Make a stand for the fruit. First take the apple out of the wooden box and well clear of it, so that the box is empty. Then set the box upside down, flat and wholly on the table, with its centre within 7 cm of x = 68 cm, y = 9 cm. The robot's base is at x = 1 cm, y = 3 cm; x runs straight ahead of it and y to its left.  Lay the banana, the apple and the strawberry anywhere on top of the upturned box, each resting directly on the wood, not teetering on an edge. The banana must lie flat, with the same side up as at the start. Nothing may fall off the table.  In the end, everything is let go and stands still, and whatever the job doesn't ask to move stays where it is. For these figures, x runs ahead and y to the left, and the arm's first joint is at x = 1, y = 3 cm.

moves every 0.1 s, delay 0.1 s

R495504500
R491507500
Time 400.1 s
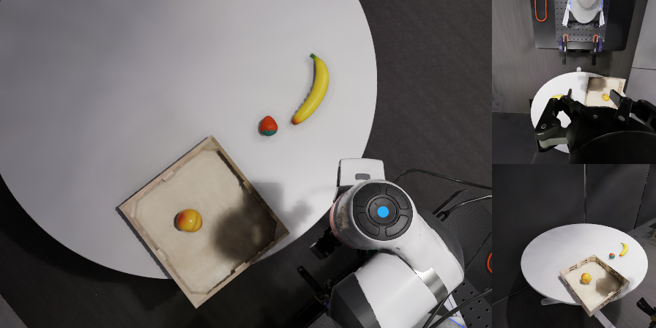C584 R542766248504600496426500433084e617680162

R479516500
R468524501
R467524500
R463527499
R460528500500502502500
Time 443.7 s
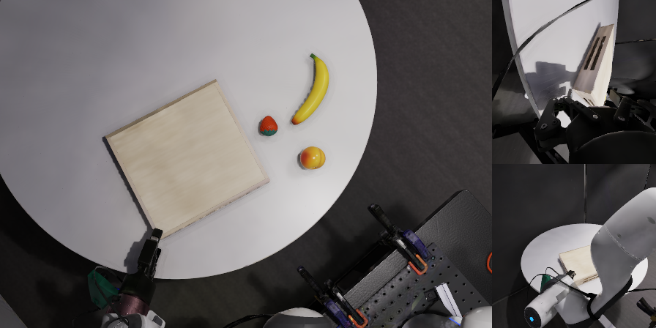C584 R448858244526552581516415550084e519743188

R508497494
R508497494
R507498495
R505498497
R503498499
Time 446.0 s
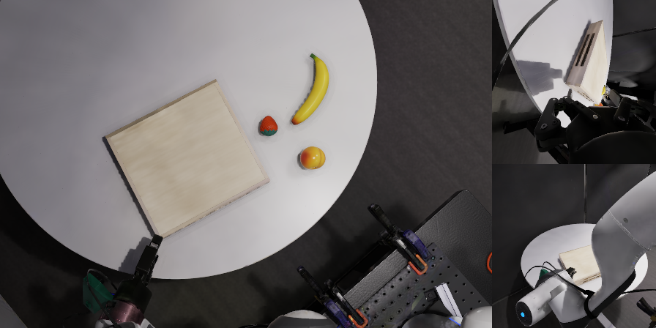C584 R449846241532554578528416547084e521735189

R534470515498523513500
R542484520498524513500
R546493521498524513500
R543498519498523513500
R540501517498523514500
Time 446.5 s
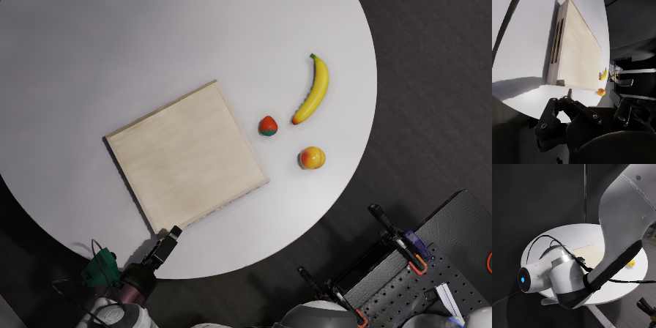C584 R462838248544560566553423535084e526724194

R537501515498523515500
R536501515498523515500
R535500515498522516500
R534500516498522516500
R533500516498522516500
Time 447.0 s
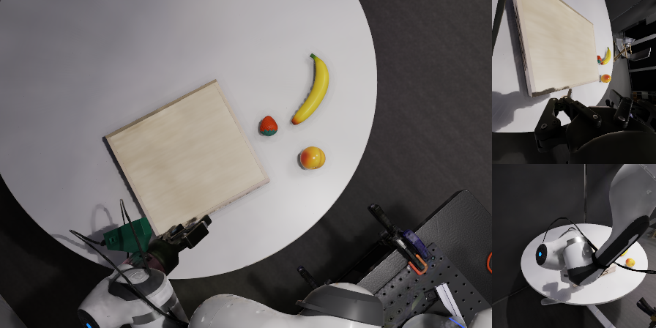C584 R475839254550569552574434517084e532715202

R533499516498523515500
R532499517498523515500
R531499517499523515500
R531499517499523516500
R531499516499523516500
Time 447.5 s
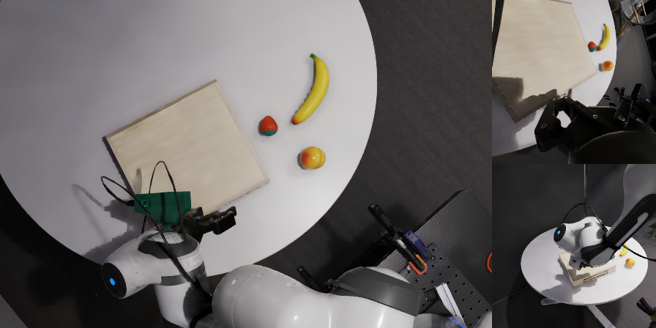C584 R488839261550579536586449494084e541707208

R531498516499523516500
R530498517499523515500
R530497517499522515500
R529498518500522515500
R529498518500523516500
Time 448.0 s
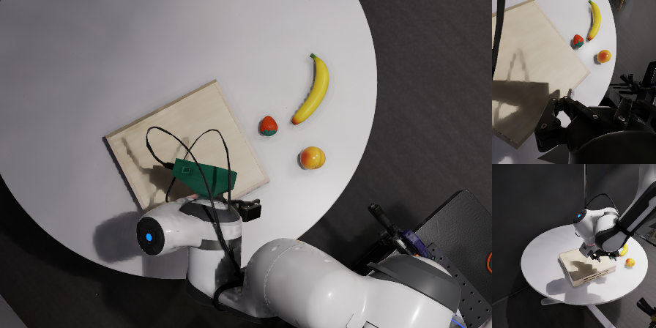C584 R500839267543588521588464469084e550700212

R530497518500523516500
R530497519499523516500
R530496520499523515500
R531496520500523515500
R531496521500523515500
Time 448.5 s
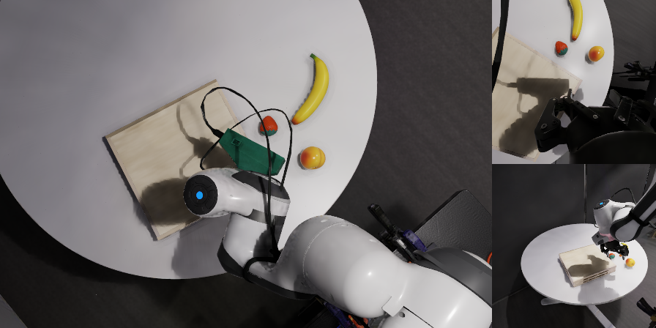C584 R513840273532594509580479444084e560694216

R532497522500522515500
R533496523500522515500
R535496525500522515500
R536497527500522515500
R535499527500520514500
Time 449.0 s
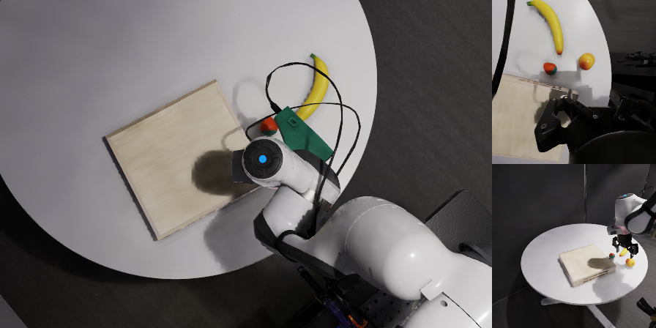C584 R527840280516599501561491422084e569691218

R532501526500516512500
R527502523501513511500
R515501516501507508500
R508504512501504506500
R503506510501502505500
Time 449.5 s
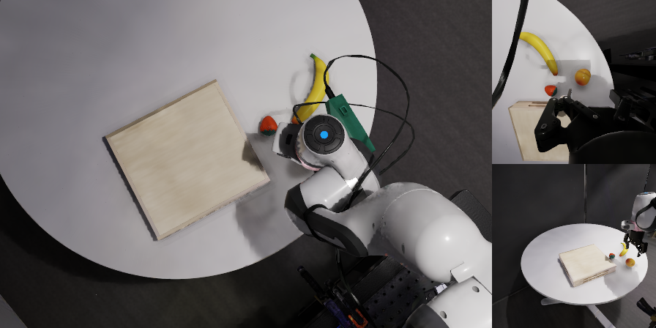C584 R539842286505600499545497411084e576689221

R501507510501501505500
R501509511501501504500
R502510512501500504500
R500510512500500503500
R497511511
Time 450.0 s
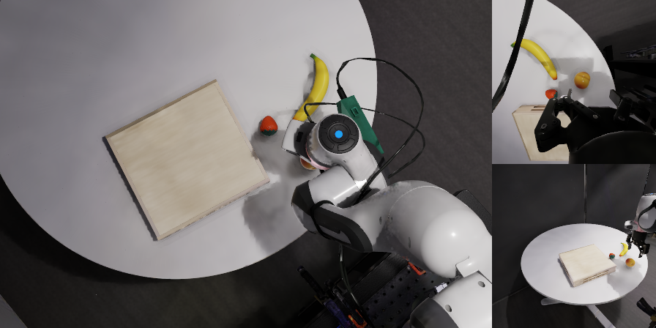C584 R542843286502600499541499409084e577690222

R495512511
R494513511501497502500
R493512511501497502500
R493510512501497502500
R493507512501497501500
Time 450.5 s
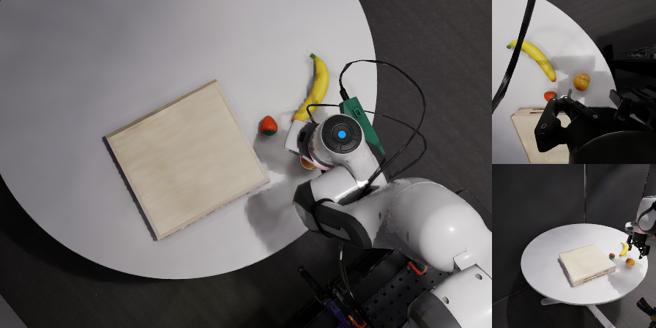C584 R542846286501600499540499409084e576691224

R493505512501497501500
R493504513501497501500
R493504513501497501500
R494504511
R496504509
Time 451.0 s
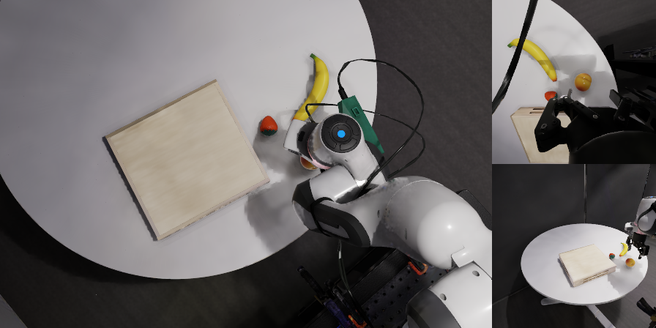C584 R541846288501600500542500409084e576692225

R498503505
R499502503
hold
hold
R501498499
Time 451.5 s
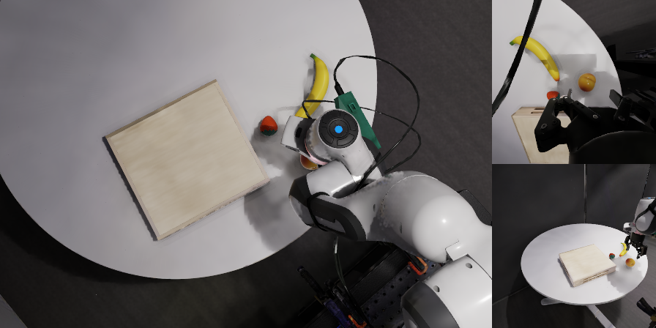C584 R540848290500600500543500410084e575694227

R502498499
R502498499
R502498499
R501498499
R502498499
R501498499
R502505499
R501512498
R501524498500502500500
R501533499
R501538499500503500500
R501533500500503500500
R499529502
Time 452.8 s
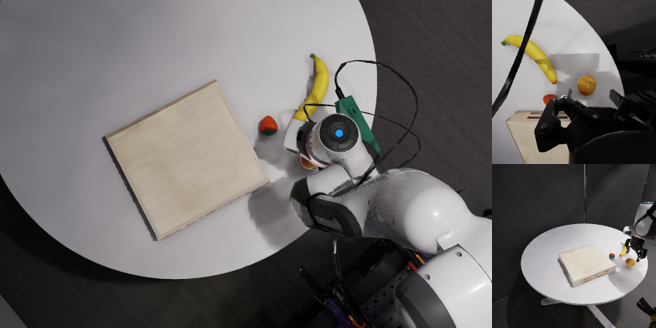C584 R542856288500600500542500409084e573697230

R497524504
R496521505
R496519504
R497517504
R497515503
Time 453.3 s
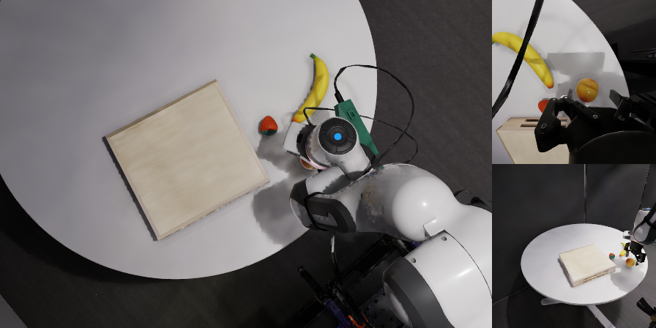C584 R542861288500600500542500409084e571701234

R497515503
R497515503
R497514503
R497511503
R497509503
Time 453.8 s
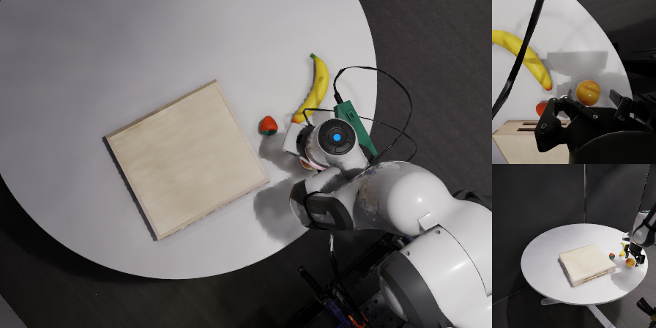C584 R542864289500600500541500409084e570703236

R497507503
R497506503
R497506502500502500460
R497506502500502500460
R497505501500502500460
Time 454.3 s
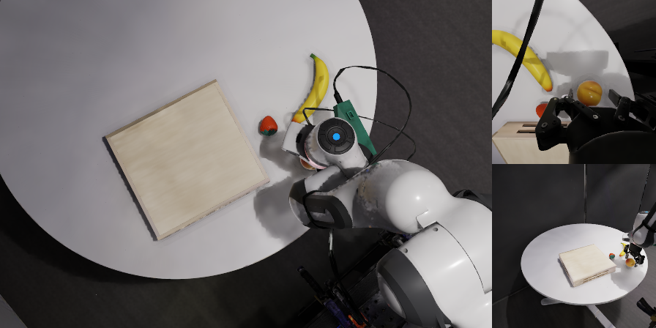C584 R542865289500600500540500409072e570704236

R498503500500501500460
R498501499500500500460
R499500499500500500460
R499500498500500500460
R499500498500500500460
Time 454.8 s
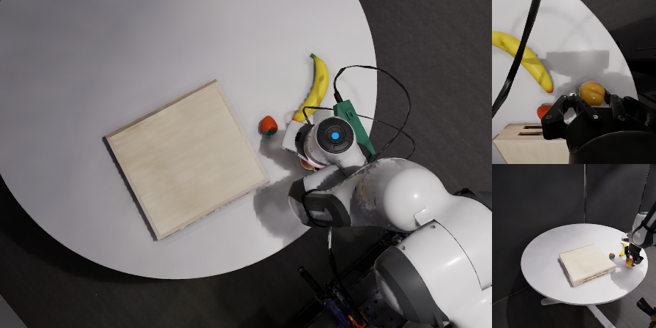C584 R541866290500600500539500408053e570705237

R499500498500499500460
R499500498
R500500498
hold
hold
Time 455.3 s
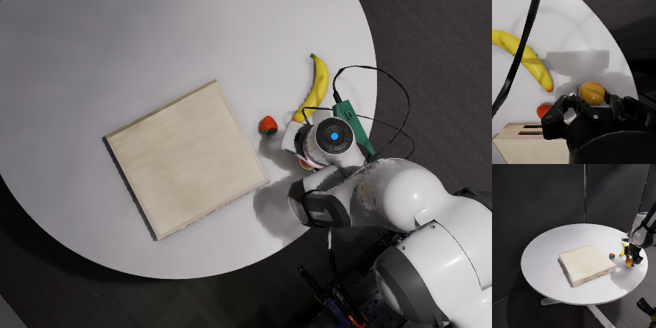C584 R541866290500600500540500408053e570705237

hold
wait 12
R501494499
R501487499
R500469499
R497451500
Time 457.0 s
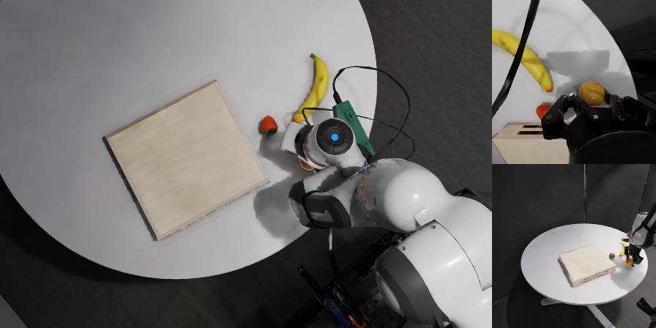C584 R541866289500600500540500408053e570703235

R484435504
R473425507
R462436508
R455451509
R451468510
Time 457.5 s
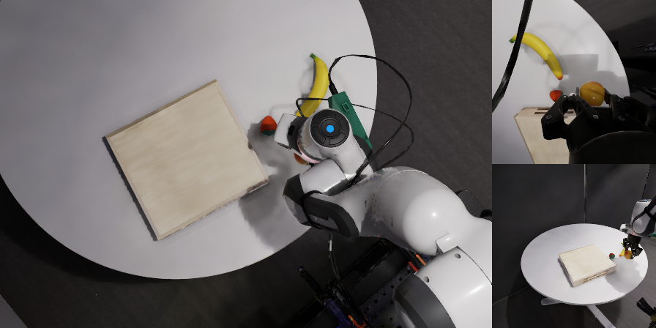C584 R533847291499600501540501408053e572696228

R449482512
R447490515
R446495518
R445498519
R444499520
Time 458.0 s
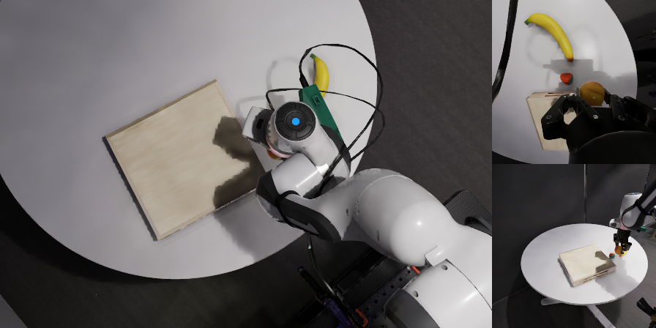C584 R517843294499600501540501408053e568697227

R443499520
R442498520
R442498520
R442497519
R442498519
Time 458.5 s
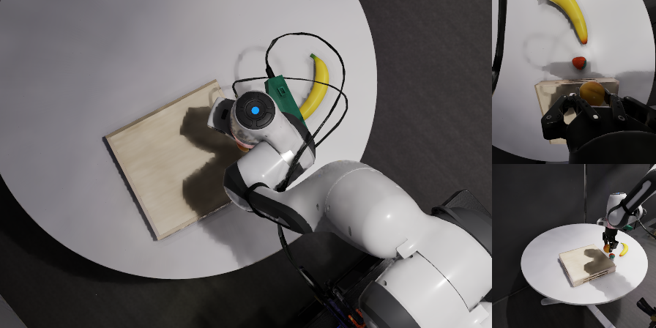C584 R499843299499600501540501408053e561704230

R441500519
R443501519
R447505518
R453508516
R459509514
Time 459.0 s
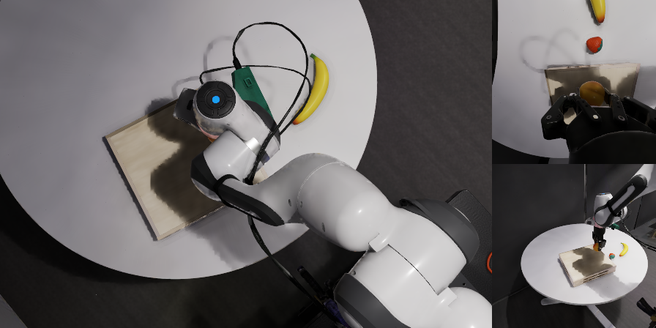C584 R483845304499600501539501408053e554713233

R466507511
R473507509
R478507507
R482506505
R484505504
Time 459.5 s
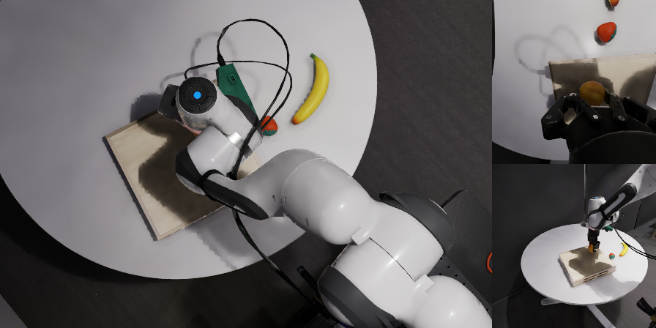C584 R477850307499600500539501408053e550721236

R485504503
R486500503
R487500502
R488501502
R489500501
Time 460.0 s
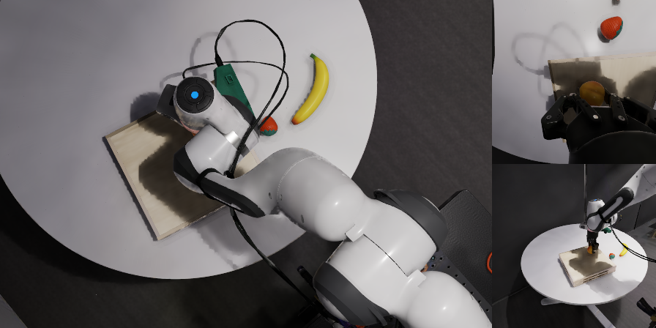C584 R476853307499600500539501408053e549724236

R489500501
R490500501
R490500501
R490500501
R490500501500499499532
R490500501500499499532
R492500500500500500532
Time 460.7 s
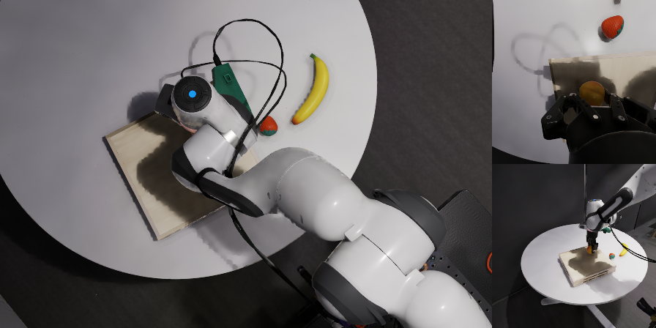C584 R475853307500600500540500408060e548725237

R495498501500500500524
R500496502500500500516
R502494503500500500507
R503495502
R503497500
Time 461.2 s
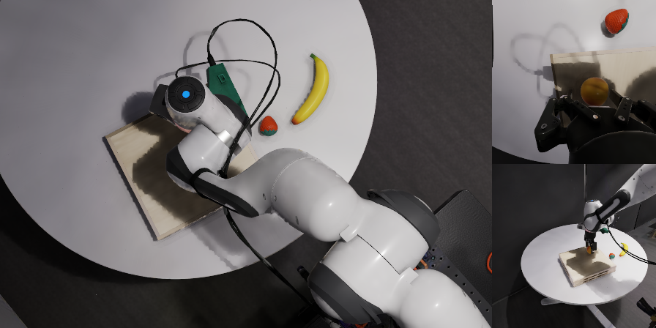C584 R473853308500600500540500408084e547727237

R503498498
R502498497
R502498497
R502498497
R502498497
R502498497
R502498497
R502498497
R501499498
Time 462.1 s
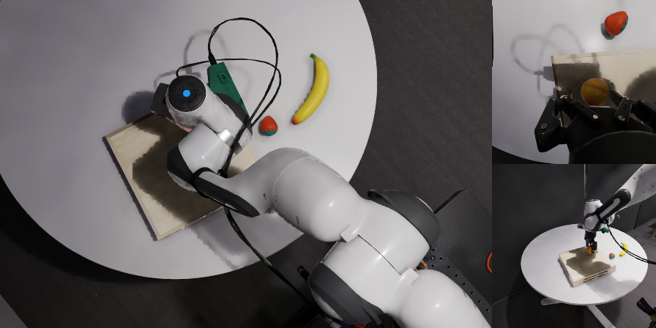C584 R474853308500600500540500408084e547727237

hold
hold
hold
hold
hold
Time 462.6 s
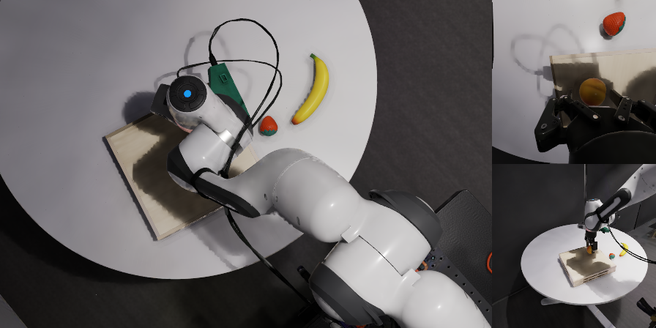C584 R474853307500600500540500408084e548725236

R499495501
R499489501
R508475504
R517463506
R531465509499499499500
R542471511499498499500
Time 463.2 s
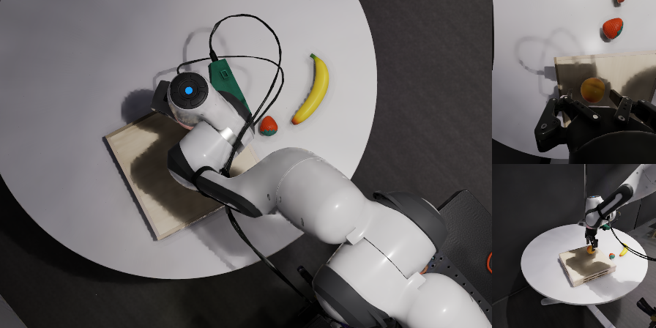C584 R476845310500600501540501408084e550722236

R549480512499496499500
R538490506499497500500
R536496506499494500500
R535499507500490501500
R538500511500487501500
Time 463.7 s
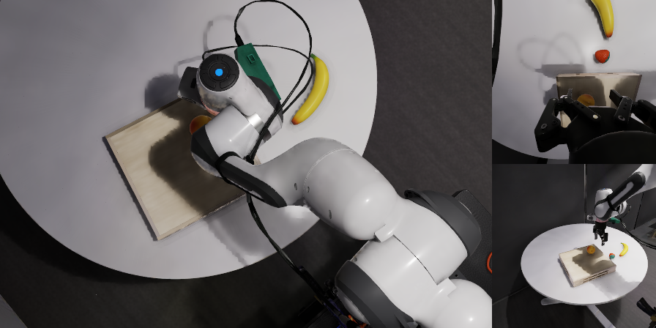C584 R492840313502600499546498411084e557713236

R529499509501490502500
R530498511501488502500
R531498511501486502500
R536498513502483502500
R541498516502482502500
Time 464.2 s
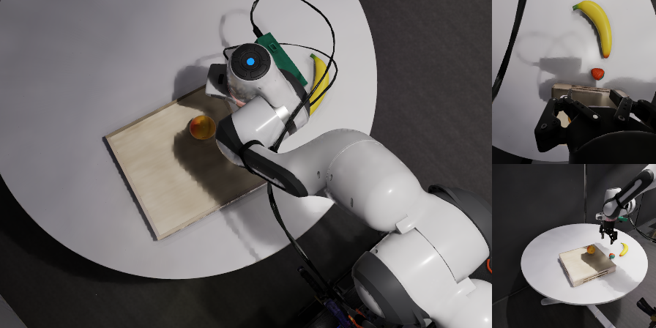C584 R506841317501600498559498419084e564710238

R543498517502481502500
R541498517502481501500
R540498517502481501500
R540498517503481501500
R540498517503480501500
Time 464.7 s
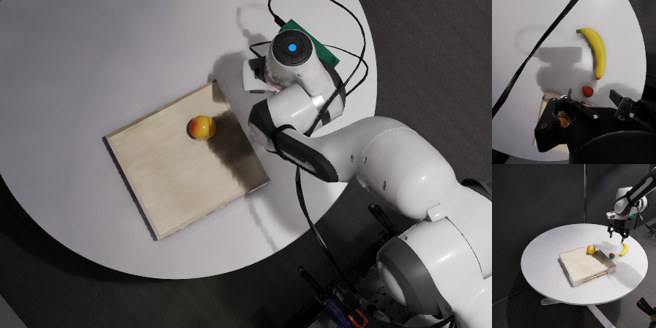C584 R524841323501600497575498434084e572707240

R540501517503481501500
R538503517503483501500
R534504516503485501500
R525504513503488501500
R517507511502490501500
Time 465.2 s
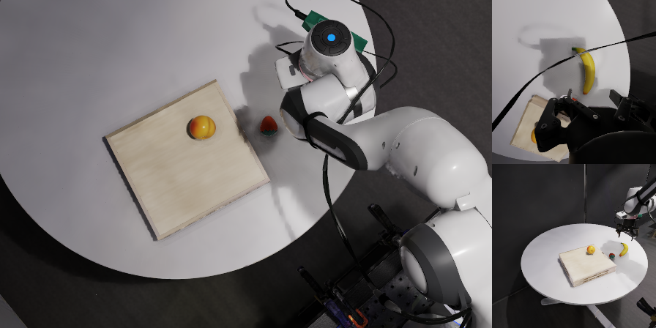C584 R540842327501600498586498449084e580706242

R510510509502492501500
R505512509503493501500
R503514509503494501500
R501514510503495501500
R500514510502496501500
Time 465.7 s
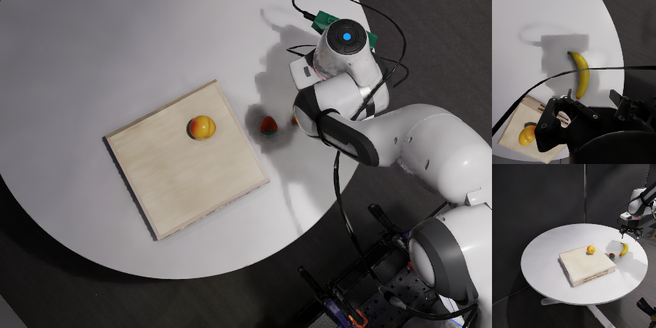C584 R545844328501600498590498456084e582707243

R498514510502497501500
R496514510503497501500
R495515511503498501500
R494513511503498501500
R494510510503498501500
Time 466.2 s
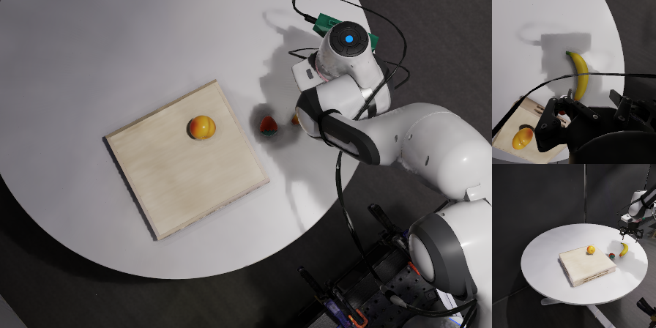C584 R546848327501600498590498457084e583708245

R494507511503499501500
R494505511
R494505511
R494505511
R495505509
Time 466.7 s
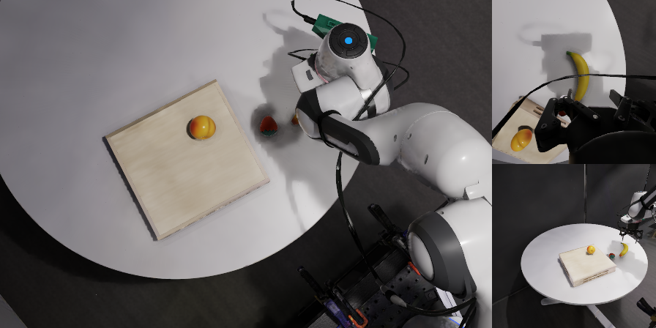C584 R546848328500600499591499458084e583709245

R496504508
R497503506
R498501504
R498500501
hold
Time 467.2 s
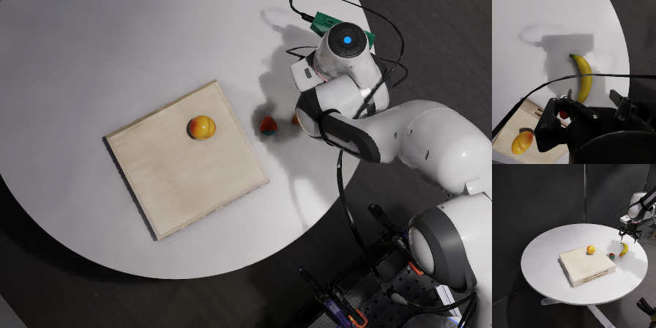C584 R545850330499600500591501458084e583710247

hold
R501499499
R501499499
R501499499
R501499499
R501499499
R501499499
R501499499
R501506499
R501513499
R501525499499501499500
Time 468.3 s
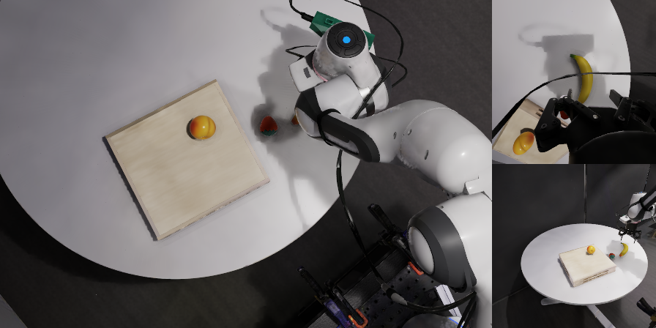C584 R545850330499600500591501458084e583711247

R501533500500502499500
R500536502500503500500
R500531505
R499526506
R499521507
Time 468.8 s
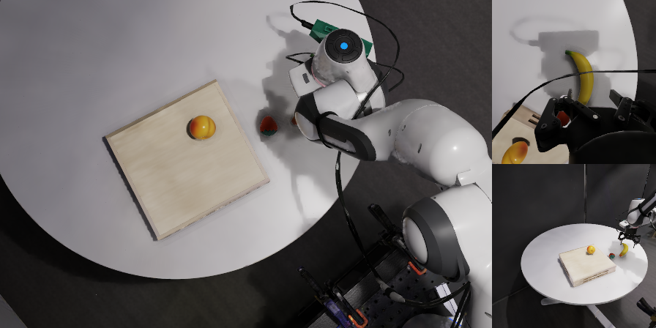C584 R545860328499600498590500456084e583716250

R499518507
R499516506
R499515506
R499513506
R500512505
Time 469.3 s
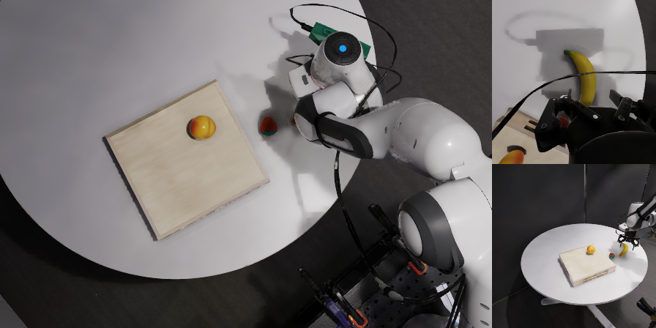C584 R545865329499600498589500455084e582720252

R500512505
R500511505
R500509505
R500507505
R500505505
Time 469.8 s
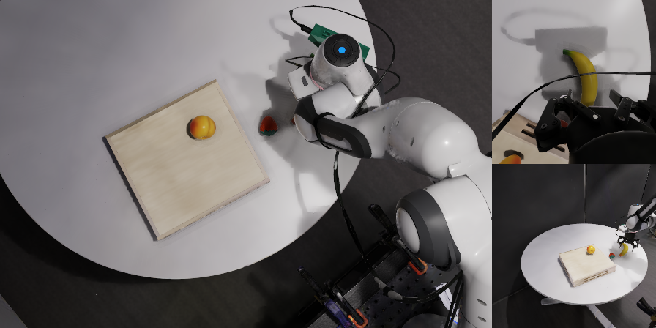C584 R545867329499600498589500455084e582722253

R500504505
R500503504502500499460
R499502503501500499460
R500501501501500500460
R500500501500500500460
